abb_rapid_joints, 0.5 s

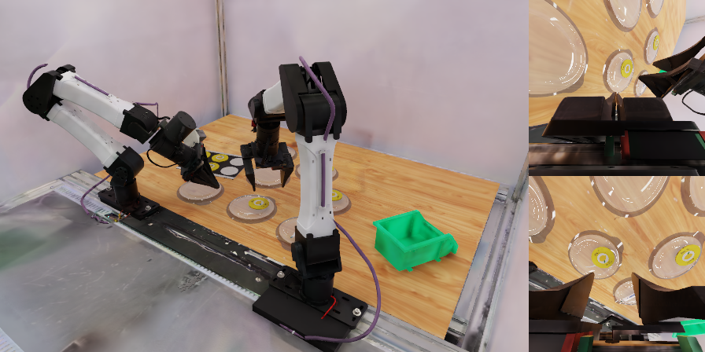R joints 52 101 72 -40 4 5, 228 -20 81, 26 24 -93, 73 -68 3, 78. L joints -63 45 17 -17 -22 -87, 142 97 82, 63 -41 -66, 30 -65 69, 2. Camera -532 -560 621, 71 51 -49, 59 -81 0
T_ROB_R: MoveAbsJ [52.5,100.6,71.6,-40.4,4.4,4.6], vmax, fine, tool0;
T_ROB_R: g_MoveTo 77.6;
T_ROB_L: MoveAbsJ [-62.7,44.6,17.4,-17.4,-22.3,-87.4], vmax, fine, tool0;
T_ROB_L: g_MoveTo 2.2;

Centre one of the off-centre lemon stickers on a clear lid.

T_ROB_R: MoveAbsJ [54.7,106.4,74.9,-40.3,2.8,5.5], vmax, fine, tool0;
T_ROB_R: g_MoveTo 77.1;
T_ROB_L: MoveAbsJ [-64.7,49.5,15.2,-10.7,-20.5,-93.1], vmax, fine, tool0;
T_ROB_L: g_MoveTo 0.0;
